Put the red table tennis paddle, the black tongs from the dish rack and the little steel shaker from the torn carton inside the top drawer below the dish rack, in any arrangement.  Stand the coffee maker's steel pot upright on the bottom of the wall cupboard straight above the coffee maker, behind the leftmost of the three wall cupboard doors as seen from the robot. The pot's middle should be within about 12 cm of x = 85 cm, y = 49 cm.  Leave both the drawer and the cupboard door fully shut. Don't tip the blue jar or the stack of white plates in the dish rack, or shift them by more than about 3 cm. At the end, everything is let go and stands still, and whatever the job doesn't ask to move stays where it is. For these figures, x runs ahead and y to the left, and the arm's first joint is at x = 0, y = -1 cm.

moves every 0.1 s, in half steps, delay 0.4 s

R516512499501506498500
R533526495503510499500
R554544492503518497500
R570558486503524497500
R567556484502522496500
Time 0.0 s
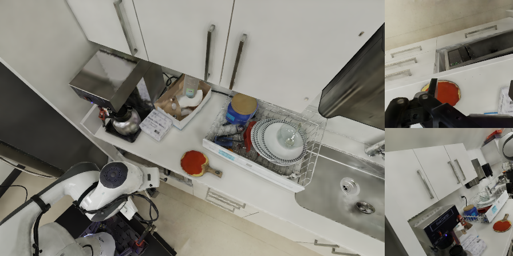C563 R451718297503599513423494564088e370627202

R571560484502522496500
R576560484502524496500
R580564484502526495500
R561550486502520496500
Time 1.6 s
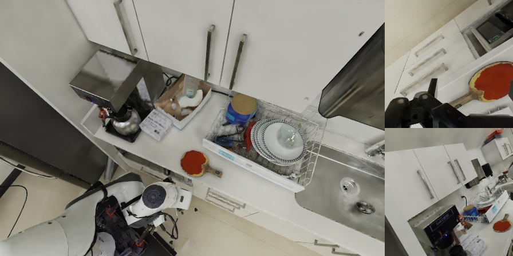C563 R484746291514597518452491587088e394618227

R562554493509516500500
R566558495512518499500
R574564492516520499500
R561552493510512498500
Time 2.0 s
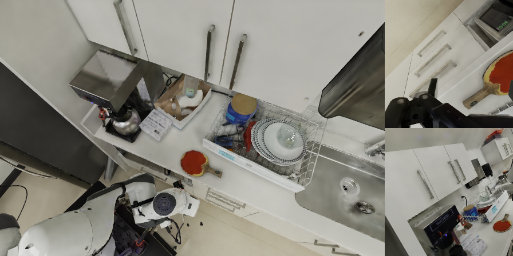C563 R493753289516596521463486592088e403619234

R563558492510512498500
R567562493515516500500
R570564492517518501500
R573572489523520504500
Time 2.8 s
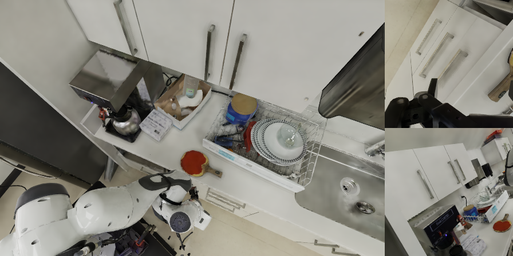C563 R507770287520593532483471594088e422626252

R550556501528514502500
R552562497530516503460
R554566498534518502460
R558574498540520505460
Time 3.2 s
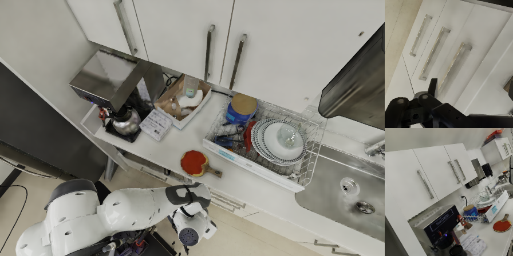C563 R514779285520589541493459591088e432632255

R561582491542522504460
R550564492530516503468
R547560493528516502477
R544552500528514502485
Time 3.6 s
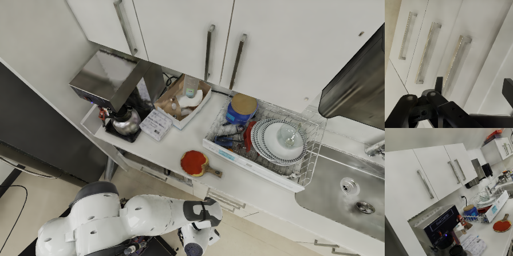C563 R520788284522582553502445583076e442640255

R542546504528514502494
R534534502520510500500
R531530499518510499500
R528524502518510499500
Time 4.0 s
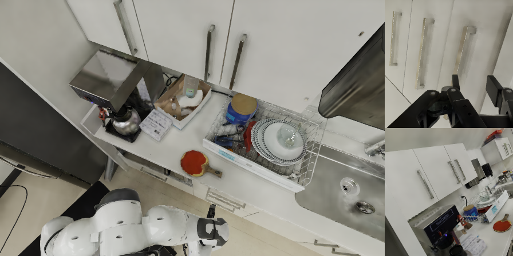C563 R527799282526571565513430570037e454651252

R526522501516510499500
R522520499515508500500
R521518498513508500500
R520516500513508500500
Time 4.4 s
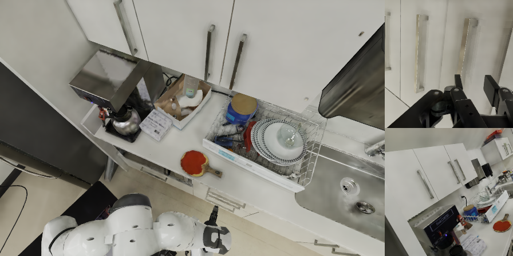C563 R531805281528565571518424562034e459658250

R520516500513508500500
R520516500513508500500
R517510501511506501500
R513506501506504501500
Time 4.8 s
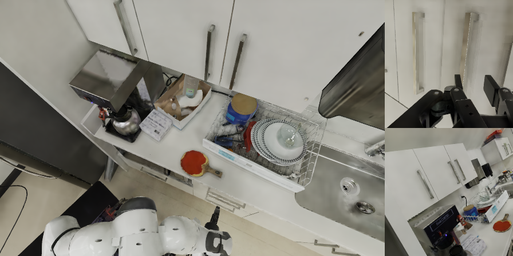C563 R533808281530561574520420557034e462663248

R510500502504504500500
R507498503
R507496503
R506496501
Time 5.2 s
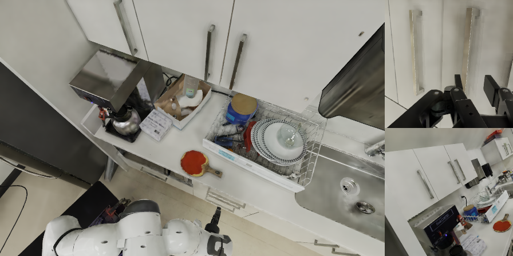C563 R535810281531558575522418553034e464666247

R504498500
hold
hold
hold
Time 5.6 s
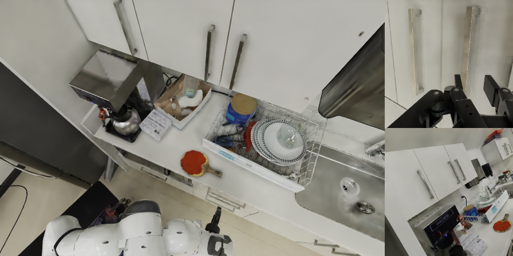C563 R535810281532557576522418553034e464667247

hold
hold
hold
hold
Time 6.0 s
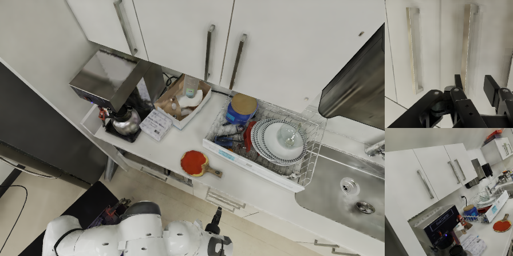C563 R536810281533556576523417551034e465667246

hold
R506508511
R511516525
R519532544
R526546558
R529558566
R530564569
R530562564495500502500
R531558558495500502500
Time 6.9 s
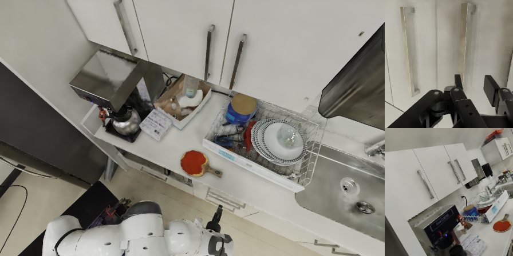C563 R537811284533555577522416550034e465668246

R525546538493500501500
R517534521493500501500
R510522507493500501500
R507512499493500501500
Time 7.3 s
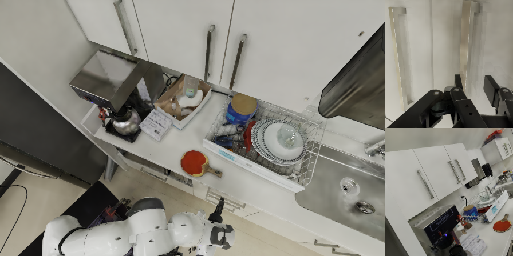C563 R541818295533554578522416549034e467677251

R503508497493500501500
R502508496493500501500
R500508496495500502500
R498506499
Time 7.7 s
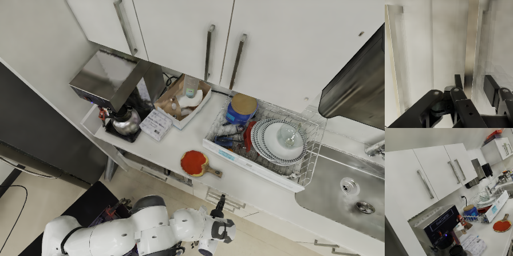C563 R543822299533554578522416549034e468682253

R497504501497500501466
R497504501497500501467
R498502499497500501470
R501500498498500499479
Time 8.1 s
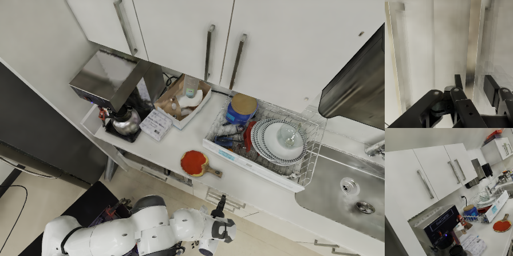C563 R544823299533555577522416550034e468682253

R502500496500500500484
R502500496500500500484
R502500496500500500484
hold
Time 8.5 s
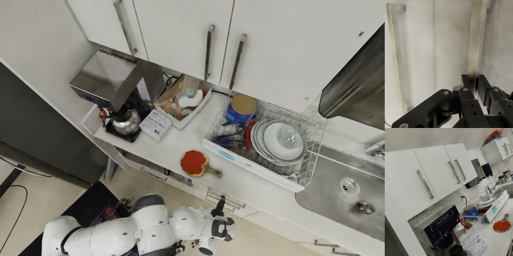C563 R544823299533556576523417551016e468682254

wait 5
R496500485
R490500473
R478500446
R467500419
R456500394
R447500375
R443500364
R454500389
R453500391
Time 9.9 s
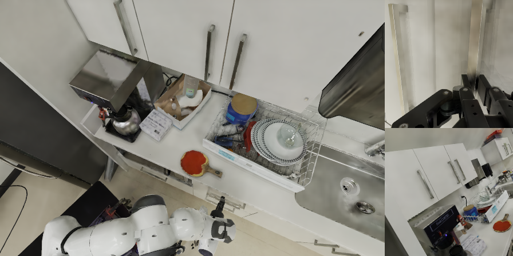C563 R543823298533555577523417550017e468682253

R455500391
R451500385
R460500405
R456500399
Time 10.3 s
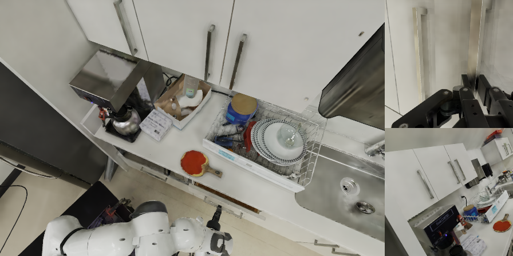C563 R537823284532555577523416550017e469680247

R456500394
R451500385
R461500403
R458500399
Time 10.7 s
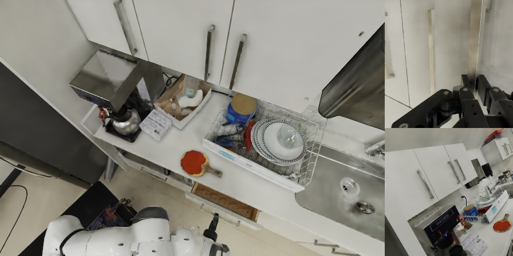C563 R533823275532555577523416550017e469678243

R455500396
R452500388
R462500406
R459500402
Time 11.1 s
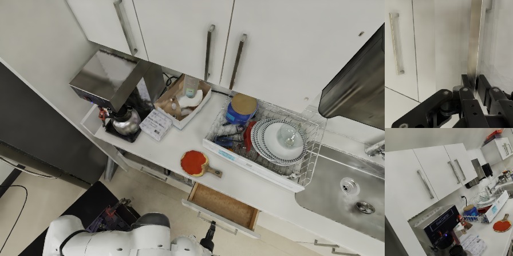C563 R528823263532555577523416550017e469677238

R458500399
R455500396
R462500410
R464500415
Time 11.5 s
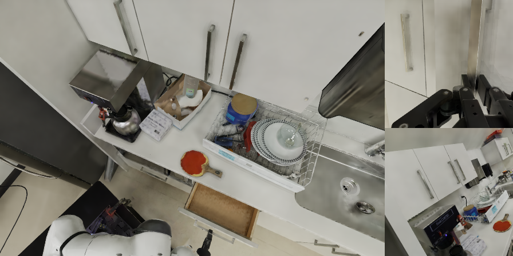C563 R523823252532555578523416550017e469677233

R469498424
R473498433
R475498440
R478498446
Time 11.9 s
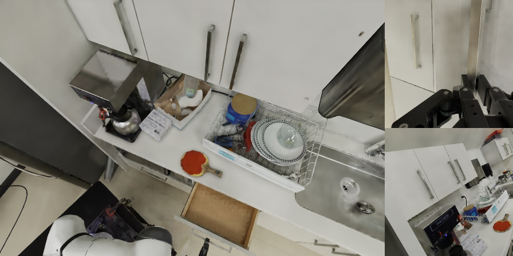C563 R519823242532555577523417550017e469676228

R480498451
R482498457
R484498458
R483498459
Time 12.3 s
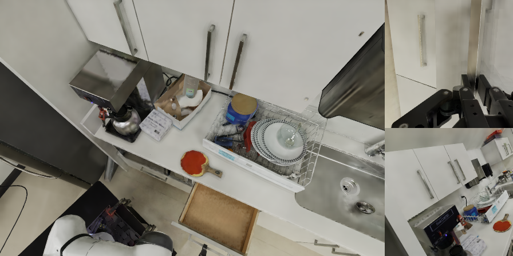C563 R516823235532556577523417551017e469676225

R482498457
R484498462
R486498467
R489498471
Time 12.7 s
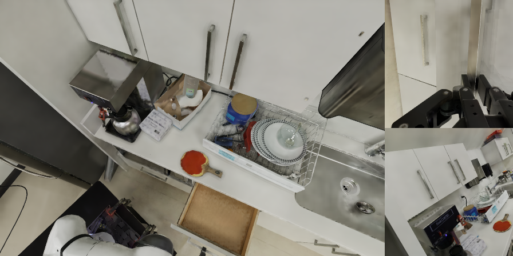C563 R514823232532556577524417551017e469677224

R491498476
R491498476
R491498476
R492498479
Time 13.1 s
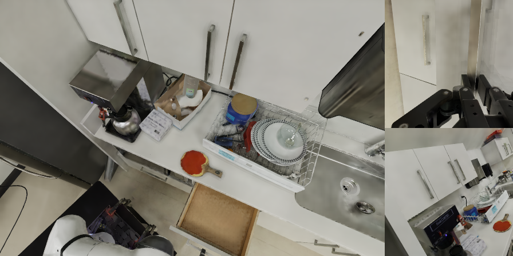C563 R513823230532556576524417551017e469677222

R493498481
R494498484
R494498484
R494498484
R494498484499500497518
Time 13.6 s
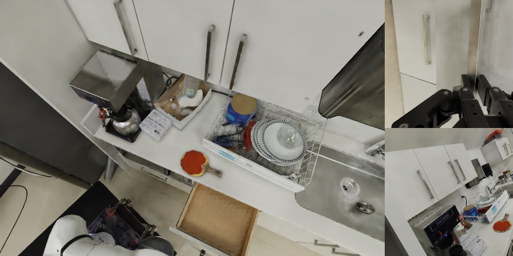C563 R513823229532556576524417551017e469677222

R494498484499500497518
R494498484499500497517
R496496494502500496510
R498496505
R498496510
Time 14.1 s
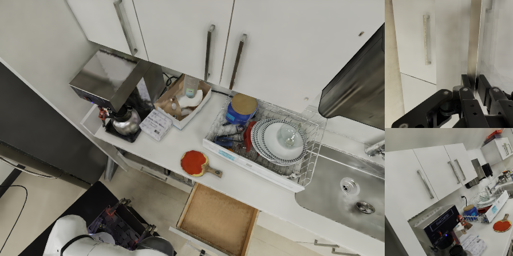C563 R513823228532556576524418551021e469677222

R498496514
R499496513
R499496511
R498496504
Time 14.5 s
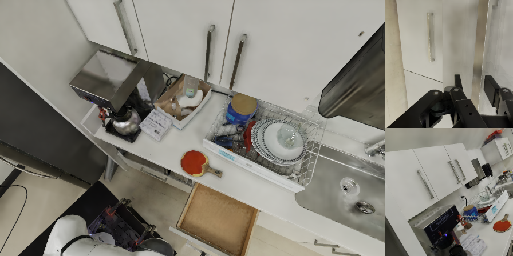C563 R512824225533557575524418552034e468677221

hold
hold
R492486483
R487474470
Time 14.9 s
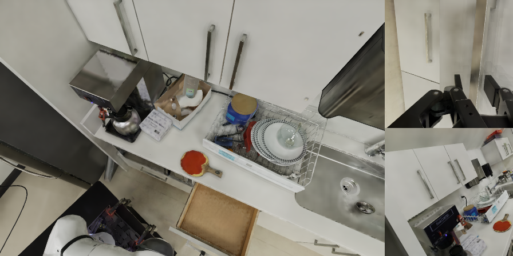C563 R512823227533556576523417551034e468677221

R482444457495500502500
R480416447487502505500
R488376464475502511500
R494346489464504516500
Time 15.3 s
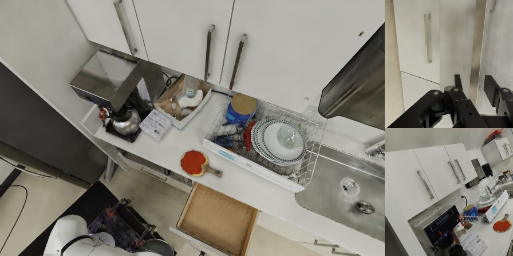C563 R512823226532556577523417551034e468676220

R501332522455504521500
R500366538466506517500
R496366551465506519500
R490382566462508520500
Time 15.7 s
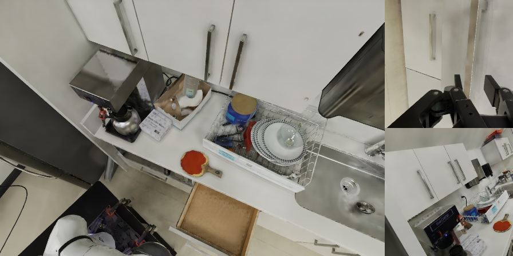C563 R510815218531561573523420556034e465668220

R494382576460508521500
R501396593464508516500
R503412598470510513500
R501430593475510511500
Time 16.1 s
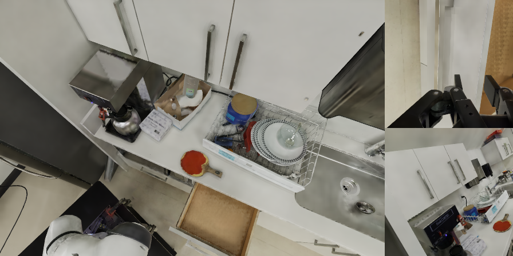C563 R512796222525576560528435570034e453647232

R496454557483510508500
R498462556486510507500
R501466560484510506500
R506464573481508507500
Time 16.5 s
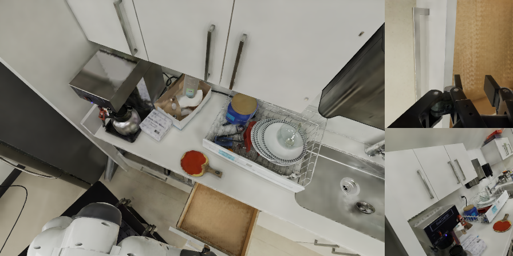C563 R514783236518587545533451581034e440634241

R506468564487508505500
R508466574488508503520
R510466575485508504520
R513464583482510505517
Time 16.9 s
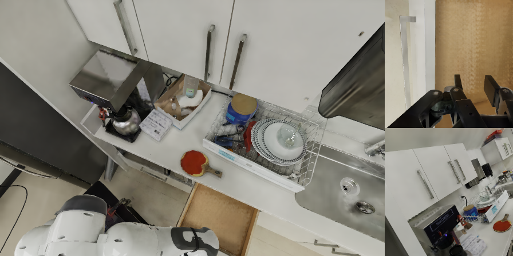C563 R514779245514591538535459584034e434631245

R513468568488510501508
R517468574488510501500
R520468573488508503500
R523464581485508504500
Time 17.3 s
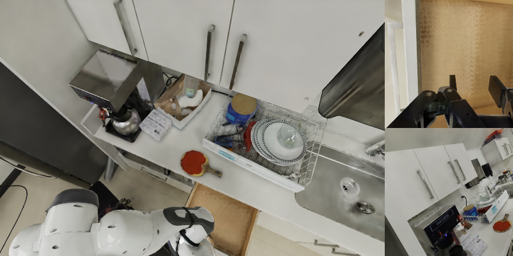C563 R515776255511595531536467587050e430630249

R520468566488508501500
R520472571490510502500
R519474575489510504500
R523474585487508505500
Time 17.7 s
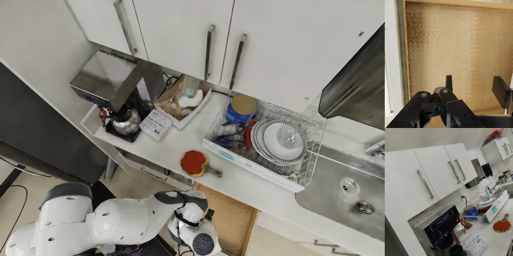C563 R516773265508596525537474589055e428629252

R521482569489508504500
R522486572489508504500
R523488574488508503500
R526486587487508505500
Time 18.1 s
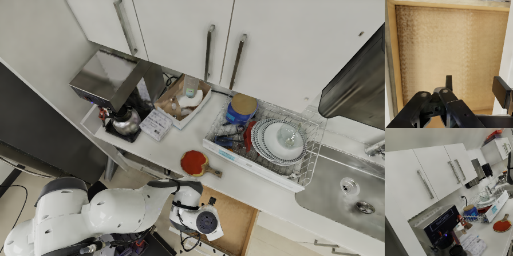C563 R518769277507598519538480590055e425629256

R523488570489508504500
R525490575490506502500
R525492580488506503500
R526490591488506503500
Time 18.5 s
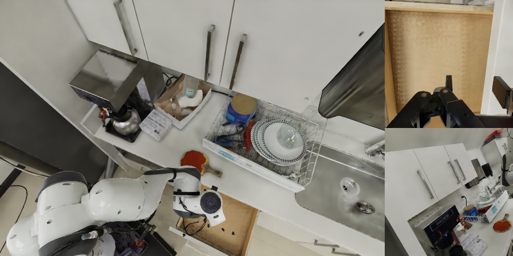C563 R519766288505599514539485591055e425630260

R523492574490508502500
R525494580491508500500
R524494583488506501500
R524494592488506501500
